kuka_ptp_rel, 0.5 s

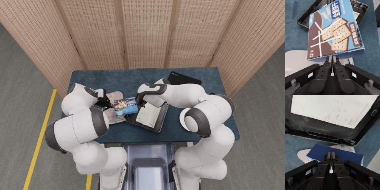R joints -16 14 49 -137 50 156 32, 439 86 148, -1 55 -83, -100 2 2, 2. L joints 12 -3 8 -148 -43 126 87, 405 286 161, 6 -56 -82, -99 -15 3, 1. Camera -126 28 1239, 50 2 -86, 3 -100 -1

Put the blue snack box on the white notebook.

R: PTP_REL {A1 -9.24, A2 -6.56, A3 -5.34, A4 -4.24, A5 2.13, A6 -9.82, A7 -11.26}
R: GRIP(1.4)
L: PTP_REL {A1 -8.05, A2 5.00, A3 -7.69, A4 5.18, A5 -4.09, A6 3.32, A7 -4.17}
L: GRIP(0.0)
